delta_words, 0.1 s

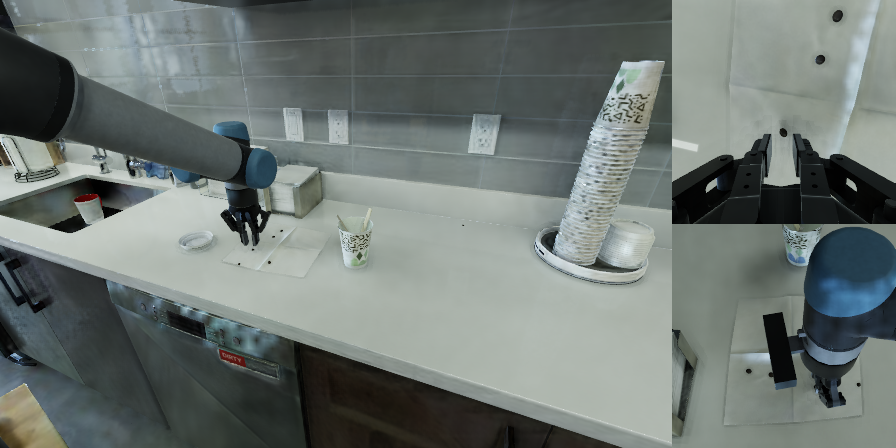R -247 447 770, 0 100 0, 99 0 -14, 20. Camera 488, -2 47 88, 100 3 0

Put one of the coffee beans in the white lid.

R right 1 down 6 away 1 tipaway 0 open 1
